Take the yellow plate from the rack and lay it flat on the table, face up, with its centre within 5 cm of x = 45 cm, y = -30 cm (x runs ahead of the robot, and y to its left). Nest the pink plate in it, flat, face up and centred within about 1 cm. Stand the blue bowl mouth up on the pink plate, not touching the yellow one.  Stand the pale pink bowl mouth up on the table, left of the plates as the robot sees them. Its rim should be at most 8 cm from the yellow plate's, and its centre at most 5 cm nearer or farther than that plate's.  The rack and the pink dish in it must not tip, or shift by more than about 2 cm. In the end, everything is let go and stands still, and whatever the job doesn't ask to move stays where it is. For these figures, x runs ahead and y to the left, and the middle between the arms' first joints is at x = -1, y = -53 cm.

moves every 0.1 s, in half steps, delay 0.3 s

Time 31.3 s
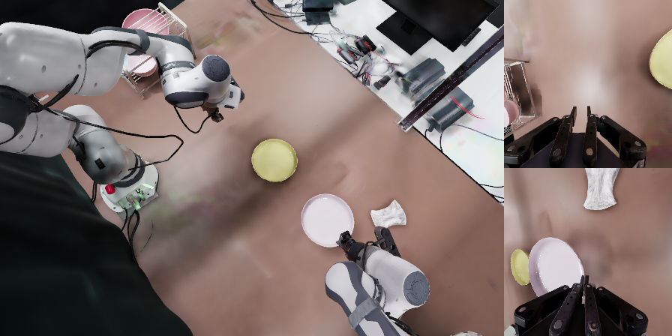C572 R573742268485594532541535416004e569605164 L456724383480596520558528424026e384595319

R449526587 L444484572506500494500
R456524576 L454484562506500494500
R453524579 L452482563506498494500
R451526580 L451482566506498494500
R448526588 L442482573504498494500
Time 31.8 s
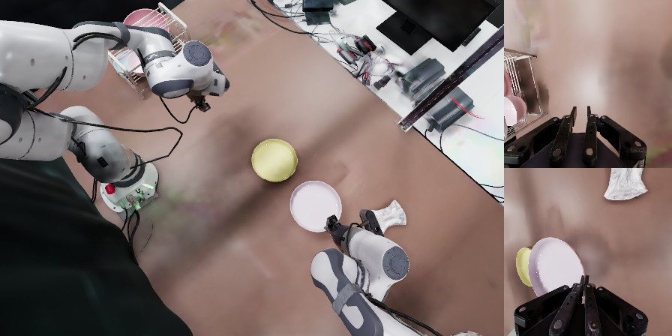C572 R564743281484594532540535416004e567609172 L445724393480596519561528425026e380595317

R454526577 L454482564504500494500
R451528580 L451484566504500494500
R450528583 L447484569506498494500
R446528588 L441484573506498494500
R454528577 L451484566506498494500
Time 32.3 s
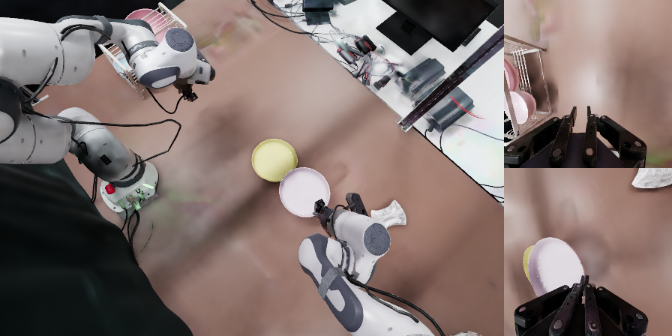C572 R556743292484594531540535416004e564614178 L434724401480596518563527427026e379596317

R451528580 L447484567507498496495
R451530585 L443486568507498496495
R446530590 L437486575505498496495
R453530579 L447486567505498496500
R455536579 L446488569
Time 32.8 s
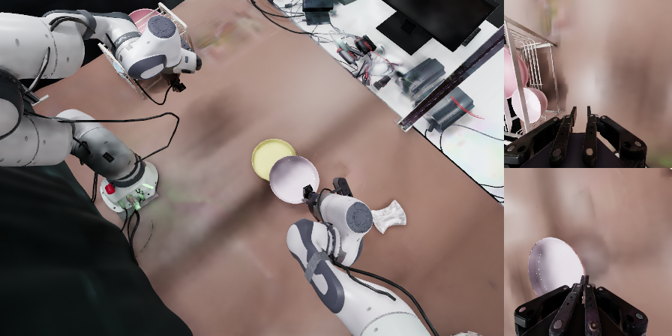C572 R548743304483594531540535415004e560620185 L423724410480597517565526429022e378596317

R459542573 L450490570
R463542570500504494496 L452490569
R464542563500504494496 L457492566
R468540555500502494496 L463494564
R475536544 L473496558
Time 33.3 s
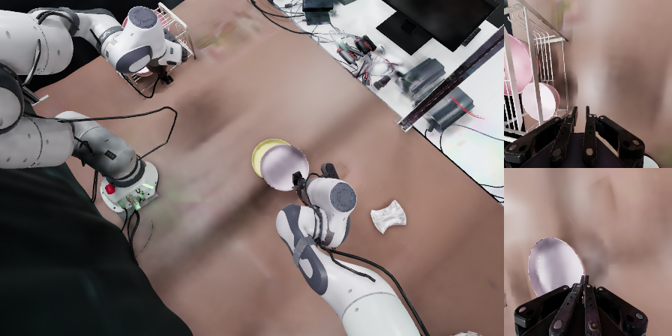C572 R540744315483594531540535415004e557628192 L412724417482597517567525430022e377596316

R481532536 L478498554
R485532530500504494496 L480500551
R486530526500504494496 L480500551
R486532526500504494496 L480500551
R483532525500502494496 L478498552
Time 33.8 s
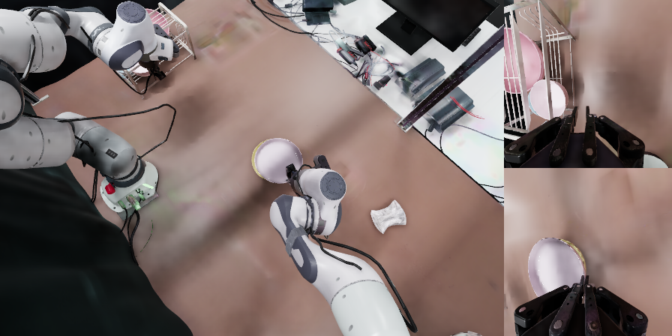C572 R536746322483594530540535415004e554634196 L406724421483597518567525430022e377596317

R483532525500502494496 L478498552e506496542
R486532522500502494496 L481498549e505496540
R489530518500502494496 L488498544
R490528514500502494496 L497498541
R491528511502502493496 L503496539
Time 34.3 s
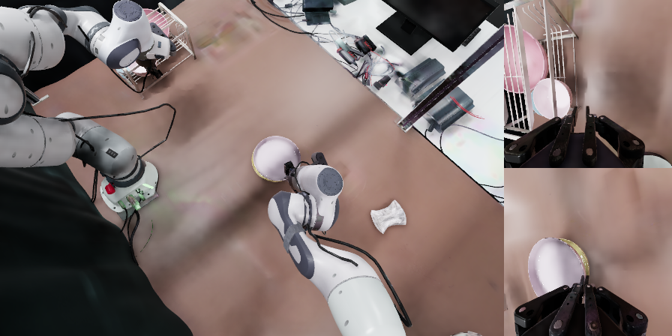C572 R534747324483594530540535415004e554636197 L403724423483597518567525430022e377596318

R492526509502502493496 L505496539
R492526509502502493496 L503498533
R492524509501502496496 L501502523
R493516511 L500504513
R498508511 L499502504
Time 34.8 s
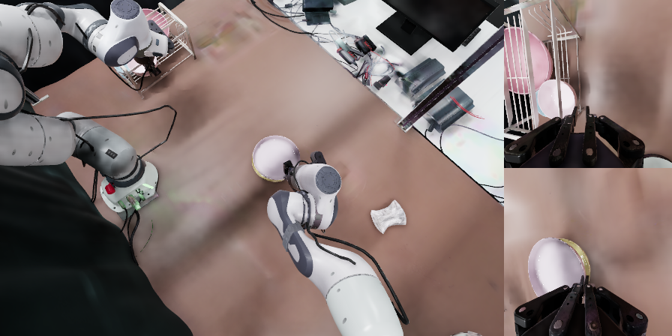C572 R534749324484594530540534415004e553638198 L402723427482597519566526429022e377595321

R503500508
R506496504 L501496496
R504494501 L500496494
R501496497 L500496494
R501496496 L500496494
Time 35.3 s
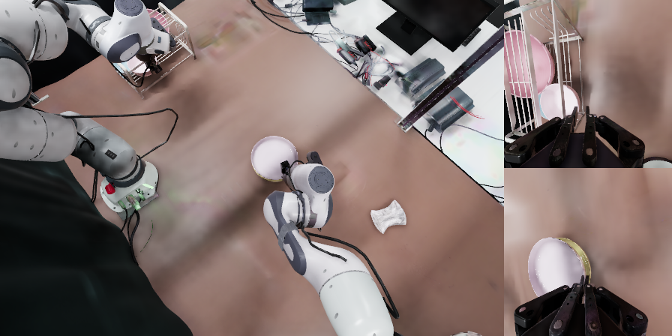C572 R533751326486594530540534415004e552641199 L402724429481596519566527429022e379595324

R501498496 L500496494
R500498494 L502496493
R500498494 L502496493
R500498494 L502496493
R500498494 L502496493
R500498494 L500496494
R500498494 L500496494
R500498494 L501498496
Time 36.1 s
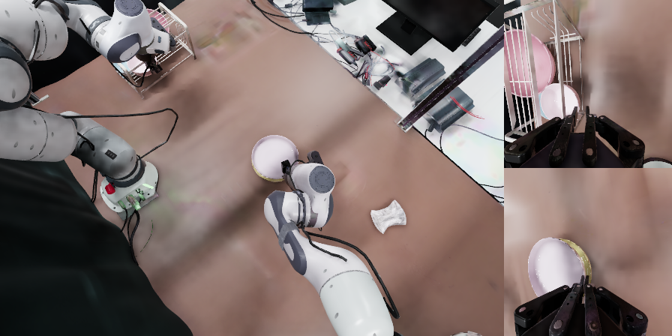C572 R533751326486594531540534415004e552641199 L402724429481596519566527430022e379595324

R498498494
R499496496
R499496496
R499496498
hold
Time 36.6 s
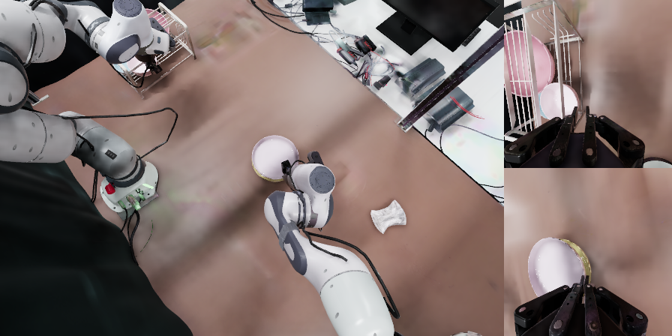C572 R533751326485594531540534415004e552640199 L403723428482596520566526430022e378595322

hold
hold
hold
hold
R501508502499500498496 L491508510
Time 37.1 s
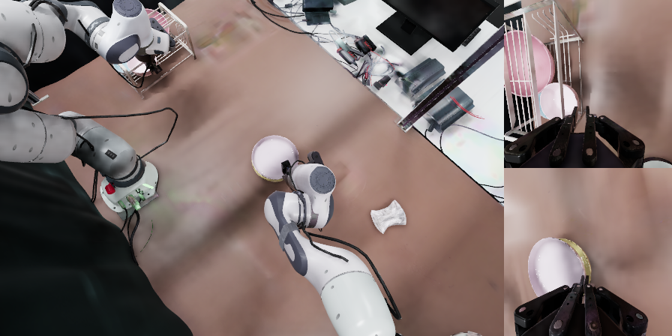C572 R533751326485594530540534415004e552640199 L403723428482596520566527430022e378595323

R501516502497500497496 L483516518
R501522504 L479528524
R501528504494500496496 L476538529498498501500
R500530506494502496496 L482546527
R501532508494502496496 L486550526
R499528511 L489542525
R500522513 L491534524
R499518515 L493522522
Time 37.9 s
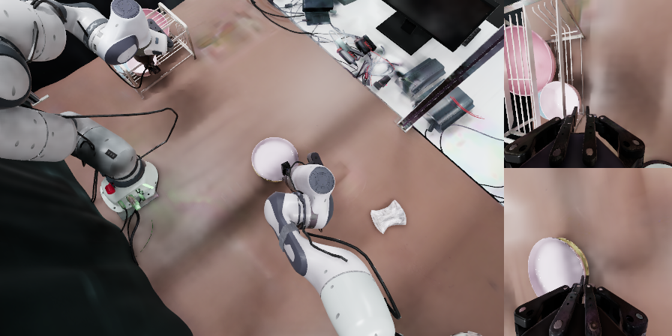C572 R533753325486595529540532414004e552640199 L400727429483597519567526430022e379595325

R500514517 L493516522
R500514517 L493512522
R500514517 L493510522
R498512518 L493512522
R497508516 L494512519
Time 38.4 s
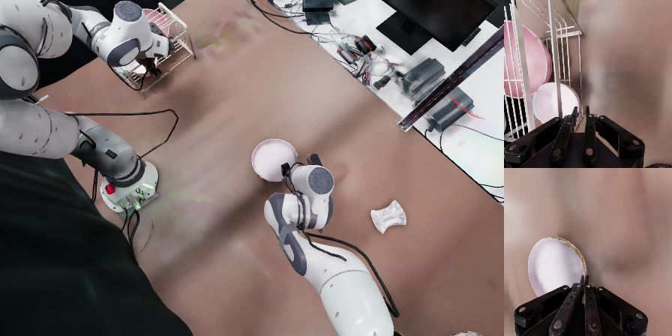C572 R533754324486595528540531414004e552641200 L400730429482597518566526430022e381595329

R496502514 L493512517
R498500507 L496510512
R501502502500500500522 L499506509501498502479
R502500499500500500522 L499502504501500502479
R502502499500500500522 L500498500502500499479
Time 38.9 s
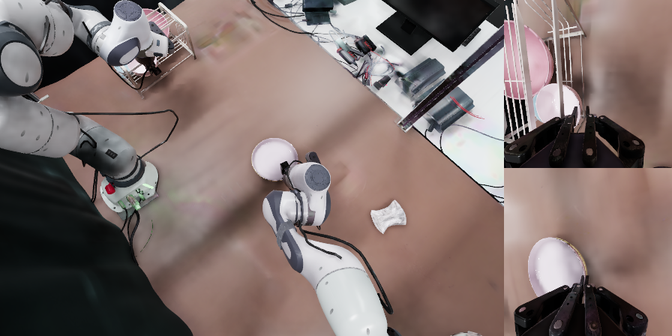C572 R533755326488595528540530414004e551644201 L399731431482597519567526430022e382595331

R502500499500500500511 L503496497502500499494
L502496495
R501494502 L502496495
R501492502 L502496495
R500494500 L502496493
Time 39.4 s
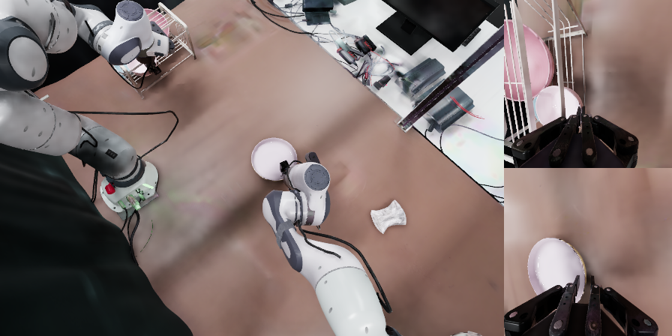C572 R533756326488595527540530413026e551644201 L399732432481596519566527430005e384595333

R499496498 L502496493
L502496493
L502496493
R504472488 L508488491
R509446478 L513480487
R520428459 L521480482
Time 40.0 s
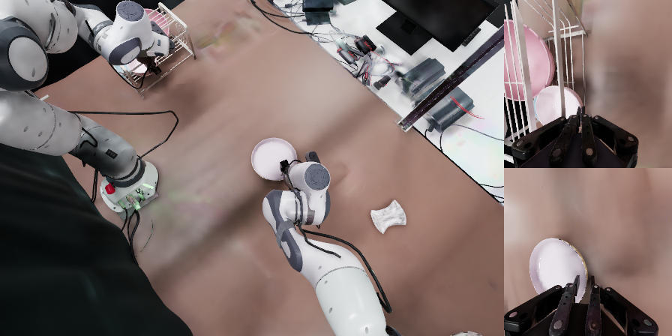C572 R533756327488595528540530414026e551643200 L399732432481596519566527430005e383595332

R529418435 L526484476
R537416416 L528488471
R530436420 L521490474
R533444412 L526492472
R535450405 L532492470
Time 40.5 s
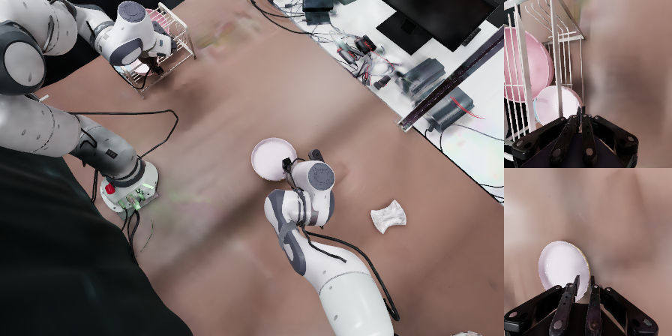C572 R536745323488595529539531413026e552636196 L403730431482596521566528430005e383595330

R540450400 L541494467
R533456412 L538494468
R533452411 L541494465
R530450409501496504500 L544494462
R530450409503496503500 L546492461494498500496
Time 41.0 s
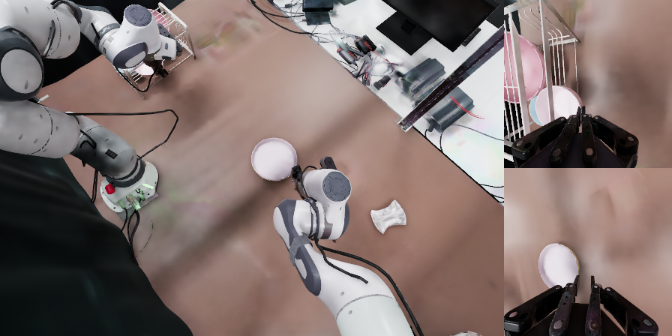C572 R543737313489596527539529413026e555624188 L408730428482596521566528430005e383594329

R520460428503496503500 L537492466494496500496
R511468439504496505500 L541492465494496500496
R503476453504496505500 L543494464495496498496
R500482462504496505500 L544494462495498498496
R500486468504496505500 L536494464495498498496
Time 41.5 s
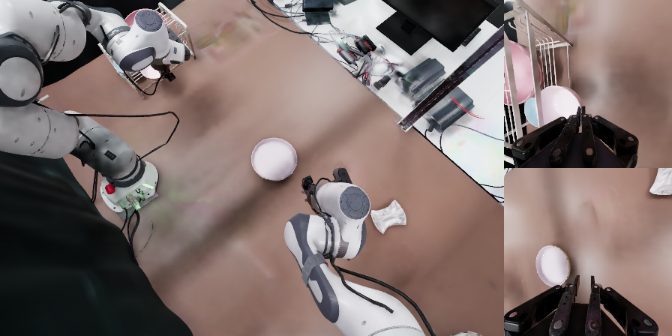C572 R549730302490596527539528412026e557615180 L415730424481596522566529430005e383594328

R498490475502496506500 L533494466494498500496
R495490480502496506500 L528494469494496500496
R494492483504496505500 L526494472494496500496
R493492486504496505500 L526494472493496498496
R493492486504496505500 L524494473493498498496
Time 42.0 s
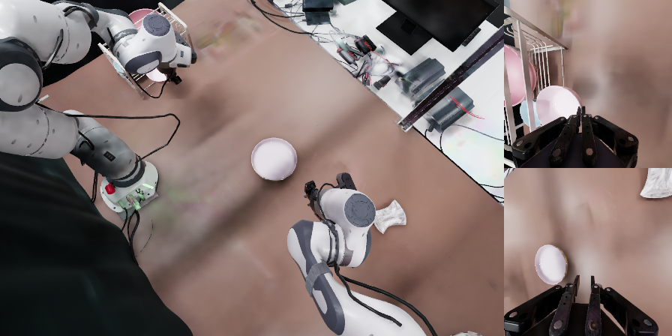C572 R550729299490596527539528413026e558612176 L421730421481596522566529430005e384594327

R497492486502496506500 L524492473494498500496
R498492488 L523492473494498500496
R500494494 L519492476494498500496
L514492480496496499496
L509494482496496499496
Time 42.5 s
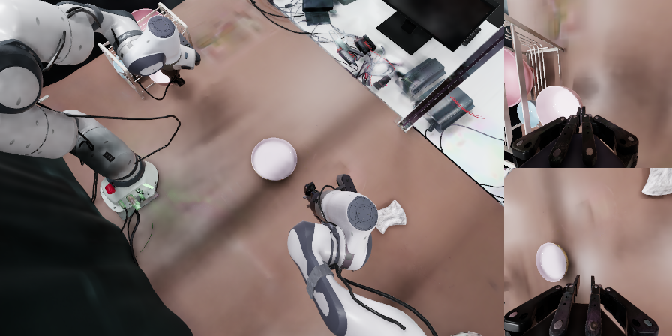C572 R549728297487595527540530414026e558611175 L424730419481596522566529430005e384594327

R497504503 L507494483496496499496
R499504504 L507494483494498500496
R501504504 L507494483494498500496
R501504504 L508494487
R501504504 L506494492
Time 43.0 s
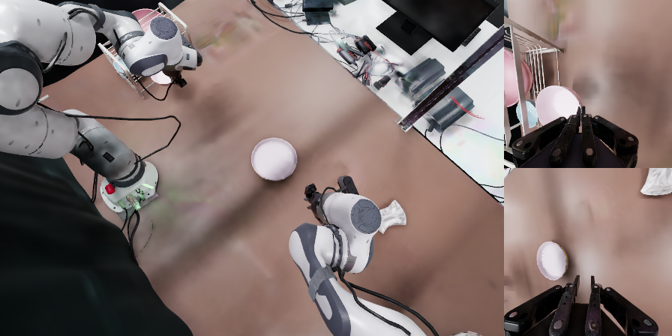C572 R549727296487595527540530414026e559610174 L424730418481596521566529431005e384594327

R501504504 L502496499
R501504504
R501504504 L498500505
R501504504 L498500505
R501504504
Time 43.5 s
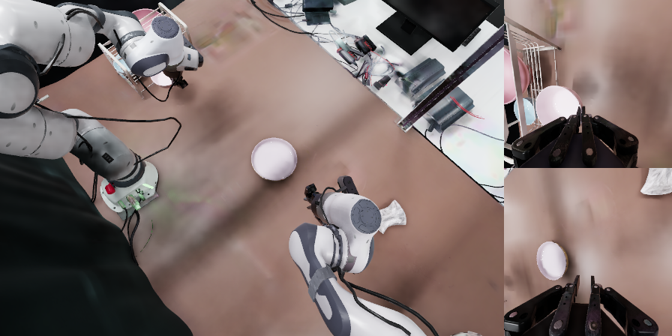C572 R549727296487595527540530414026e559610174 L426729416481596519567527431005e383594326

R501504504
R501504504
R501502504
R501502504
R499500504
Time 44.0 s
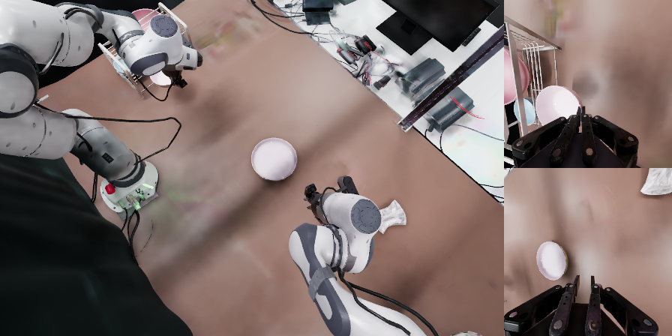C572 R549727296487595527540530414026e559610174 L425729416481596519567527431005e383594326

R499498504
R499498504
R499498504
hold
hold
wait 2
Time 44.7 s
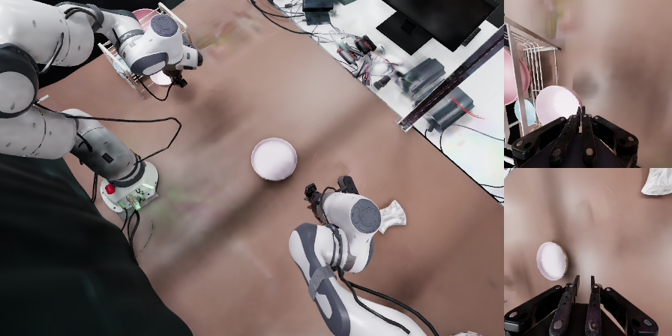C572 R549728297487595528540531414026e559611174 L425729416481596519567527431005e383594326

hold
L526502485
L551504470
L574504458500502500496
L587504451
L584504454
